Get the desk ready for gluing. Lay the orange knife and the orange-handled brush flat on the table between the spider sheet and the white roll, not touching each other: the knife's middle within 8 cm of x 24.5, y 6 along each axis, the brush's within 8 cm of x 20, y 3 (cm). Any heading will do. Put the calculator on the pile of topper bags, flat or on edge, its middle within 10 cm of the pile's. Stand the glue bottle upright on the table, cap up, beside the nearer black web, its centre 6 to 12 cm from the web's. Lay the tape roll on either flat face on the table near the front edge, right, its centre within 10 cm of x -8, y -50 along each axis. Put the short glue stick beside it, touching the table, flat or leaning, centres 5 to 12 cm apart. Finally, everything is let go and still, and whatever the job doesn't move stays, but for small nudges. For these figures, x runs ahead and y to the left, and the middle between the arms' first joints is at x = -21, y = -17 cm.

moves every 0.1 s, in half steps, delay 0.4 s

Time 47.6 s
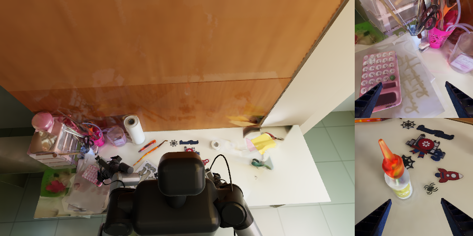C558 R542818343460567562585502553083e586747243 L383786345432556547557500582102e417769255

R559504615485504488500
R544506623483504488505
R532506627483504488500
R523502618485504490500
R519504601485504490500
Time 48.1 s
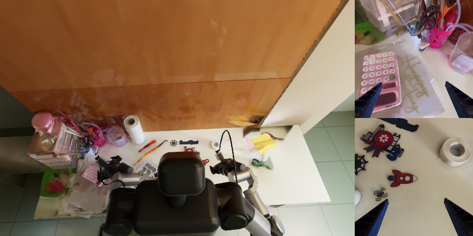C558 R561820369469580551586501550092e596753272 L383786345432556547557500582102e417769255

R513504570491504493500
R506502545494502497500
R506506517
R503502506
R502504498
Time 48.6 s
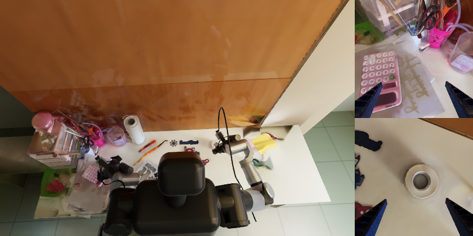C558 R565821393476587543588500548094e595755300 L383786345432556547557500582102e417769255

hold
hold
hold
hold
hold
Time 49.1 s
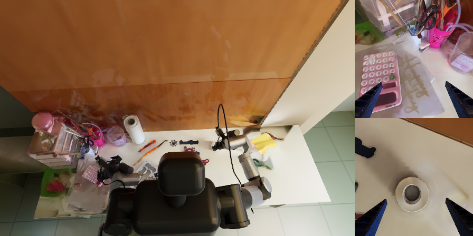C558 R565821395477588541588500548094e594754305 L383786345432556547557500582102e417769255

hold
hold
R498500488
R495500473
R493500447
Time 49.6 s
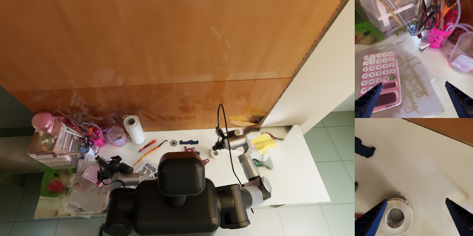C558 R565821395477588541588500548094e594755304 L383786345432556547557500582102e417769255

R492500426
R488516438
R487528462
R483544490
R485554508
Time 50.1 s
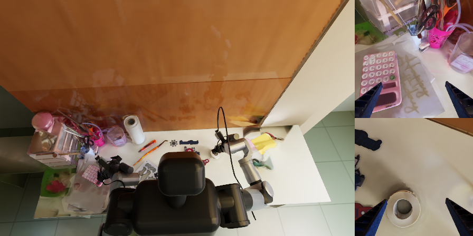C558 R563822385477588541588501547094e595756299 L383786345432556547557500582102e417769255

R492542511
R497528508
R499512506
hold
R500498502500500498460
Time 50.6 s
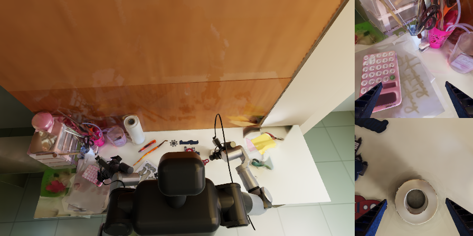C558 R560832382477588541588501548094e593759293 L383786345432556547557500582102e417769255

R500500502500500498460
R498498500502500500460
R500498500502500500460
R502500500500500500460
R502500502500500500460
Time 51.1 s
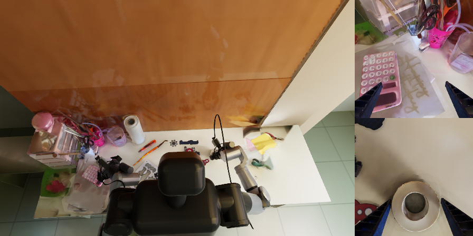C558 R560834383478588541588500547067e592760294 L383786345432556547557500582102e417769255

hold
hold
hold
hold
R500494500
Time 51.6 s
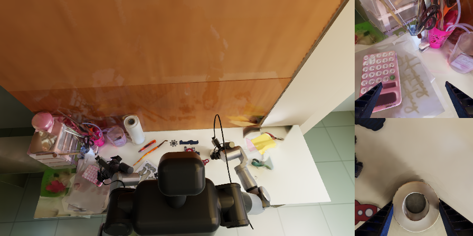C558 R560834383477588542588500548067e592760294 L383786345432556547557500582102e417769255

R500488500
R503474496
R503466492
R509470461500494498490
R515480429500490500490
R524494396500488500490
R526496380500486500490
R527500368498484500490
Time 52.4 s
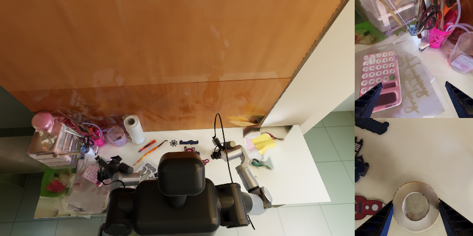C558 R561828379477588542587500549067e595757289 L383786345432556547557500582102e417769255

R529500371500484498490
R529500369500486498490
R527500368500486500490
R525506386498488500490
R523512400498490500490
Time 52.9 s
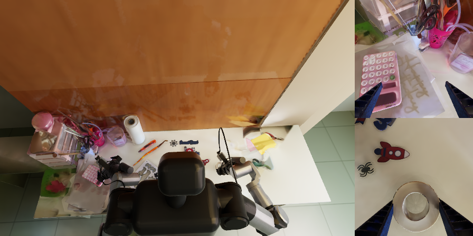C558 R567827349471588538580500560067e602746265 L383786345432556547557500582102e417769255

R514520439500494500490
R511532465
R502526488
R501520496
R500510502
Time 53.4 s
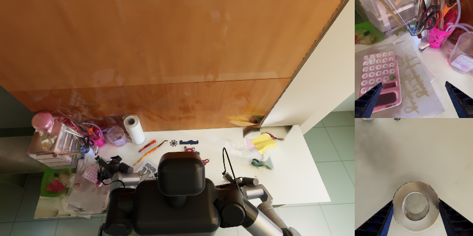C558 R573829323468588535573500569067e603731246 L383786345432556547557500582102e417769255

R500504500
R500500502500498500521
R500498502500498500521
R500500500500500500517
hold
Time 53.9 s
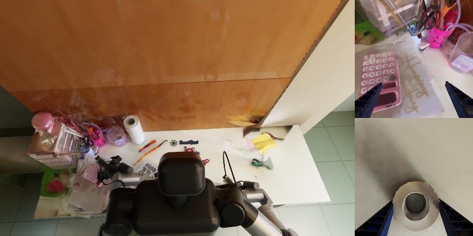C558 R573833321467588535573500568068e602731245 L383786345432556547557500582102e417769255

hold
hold
R500492500
R500484500
R503468504500502500500
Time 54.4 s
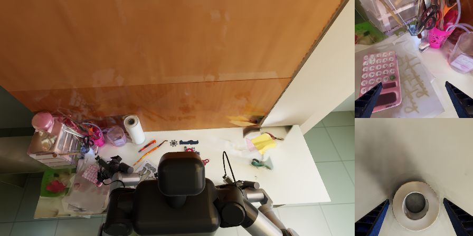C558 R573833321467588535573500569087e603730245 L383786345432556547557500582102e417769255

R505456507498506500500
R522460535496530499494
R536470561496552501494
R547476589498568502488
R555482600496580501491
R557484606496584501487
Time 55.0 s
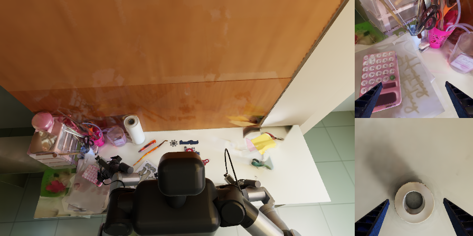C558 R575826324471589536580502560084e602731246 L383786345432556547557500582102e417769255

R557488604494584503491
R555492606496582503487
R557498606496582501490
R553508602494584503486
R553512600492584503491
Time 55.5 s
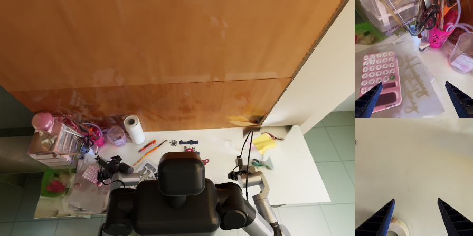C558 R592822350503591540598505481063e596750263 L383786345432556547557500582102e417769255

R553518600491584505487
R553520600493584505491
R547520587492576503489
R540518576492568503493
R525514552496546503494
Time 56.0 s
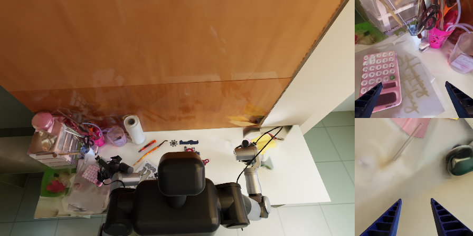C558 R606824373526594524560504420043e589760294 L383786345432556547557500582102e417769255

R516508528496528503500
R513502510498514502500
R504498503
hold
hold
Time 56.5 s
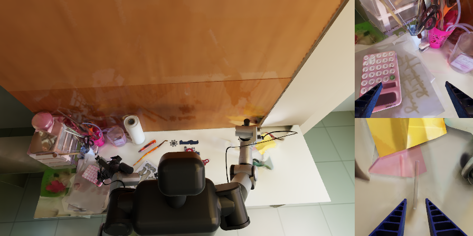C558 R615829390531595504512500401030e581751325 L383786345432556547557500582102e417769255

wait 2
R504504501500500500495
R506508499500500500495
R506506499
R506508501
R506510501
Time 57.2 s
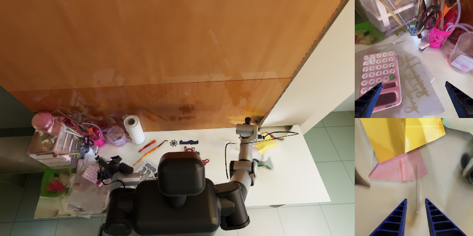C558 R616829390531595503511500401027e580748328 L383786345432556547557500582102e417769255

R506508499
R506506499
R506508501
R506508501
R506508499
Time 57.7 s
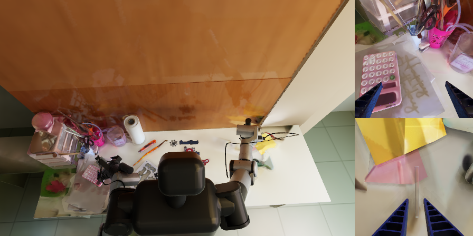C558 R617832390531595503510500401026e580748329 L383786345432556547557500582102e417769255

R508508499
R506508499
R504506501
R500506502
R500506502
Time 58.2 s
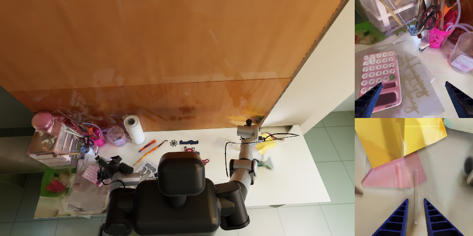C558 R619834390531595503511500401026e580747330 L383786345432556547557500582102e417769255

R500508500
R500508500
R500508500
R500504502498498500474
R500500500500500500474
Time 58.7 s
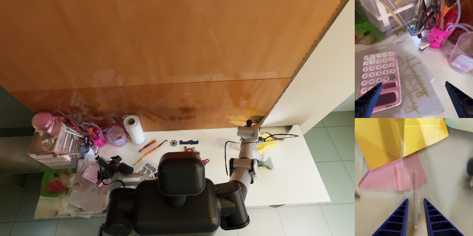C558 R619836390531595503510500401026e579746331 L383786345432556547557500582102e417769255

R500500500500500500488
R500500500500500500495
R500500500500500500495
R498496498500500500495
R496490497498498500495
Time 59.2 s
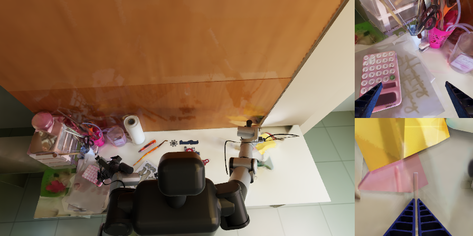C558 R619836390531595503510500401006e579746331 L383786345432556547557500582102e417769255

R496480497
R496470497
R493462477502490500495
R487456458502480500495
R481458433500470498495
R472456422502464498495
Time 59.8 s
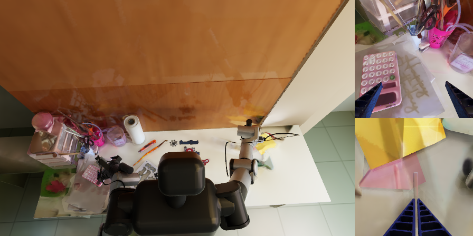C558 R618832389531595502511499401005e581749326 L383786345432556547557500582102e417769255

R468470407502460500495
R468480403502458500495
R465496395500458500495e532504367
R464506390500456500495e532486361
R465516384500452498495
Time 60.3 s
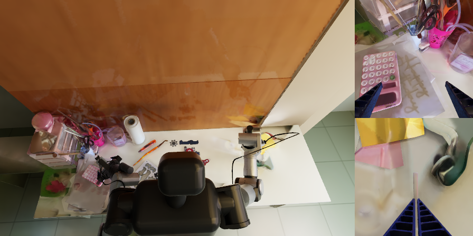C558 R613821371529595511538500407005e588759302 L383786345432556547557500582102e417769255

R461524382500452498495
R459530380498454500495
R458530377498454502495
R464530394500460502495
R470532409498468500495
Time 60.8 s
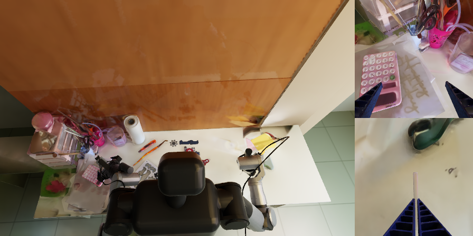C558 R604824343522595523572500431006e592757267 L383786345432556547557500582102e417769255

R479532443498480500495
R488534470500490502495
R497526490
R499518494
R500508500
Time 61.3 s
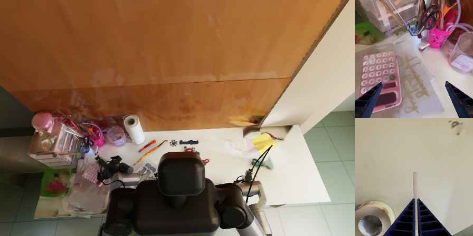C558 R595831319513595528591500458006e588746242 L383786345432556547557500582102e417769255

hold
R500502500500500500521
R500500500500500500521
R500500500500500500514
hold
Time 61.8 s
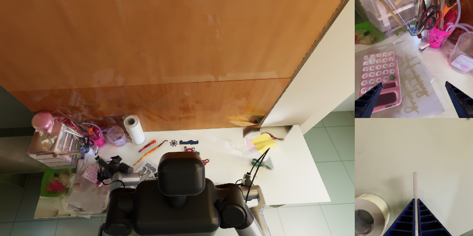C558 R595835317512595528592500460006e587745240 L383786345432556547557500582102e417769255

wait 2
R498492498
R499484496
R495468491500500500505
R494454487500500500505
R492440483500500500523
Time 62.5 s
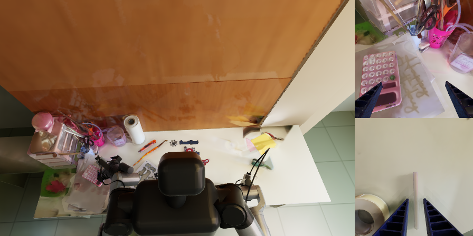C558 R595834317512595529592500460025e587744238 L383786345432556547557500582102e417769255

R493432479500500498521
R494436483500500498529
R494444485500500500519
R497462490500500500515
R497476492500500500507
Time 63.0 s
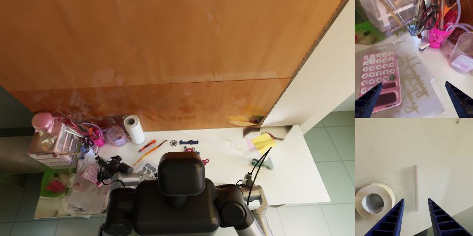C558 R593821313513595528591500459054e587738235 L383786345432556547557500582102e417769255

R499490496
R500496498
hold
hold
hold
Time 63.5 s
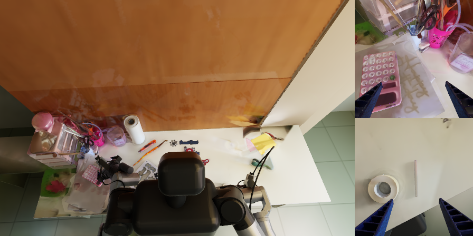C558 R592814311513595529591500459074e588733232 L383786345432556547557500582102e417769255

hold
hold
hold
hold
hold
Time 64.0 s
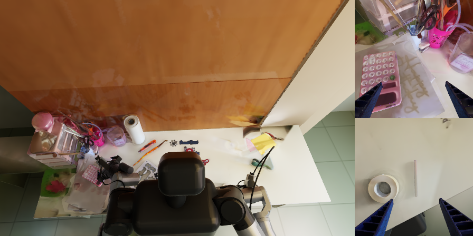C558 R592814311513595529591500459074e588733231 L383786345432556547557500582102e417769255

hold
hold
hold
hold
hold
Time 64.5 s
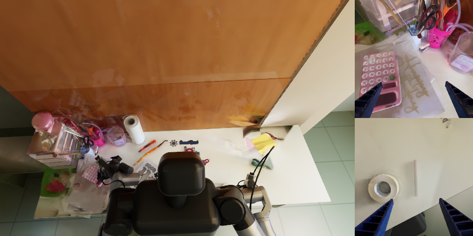C558 R592814311513595529591500459074e588733231 L383786345432556547557500582102e417769255

done
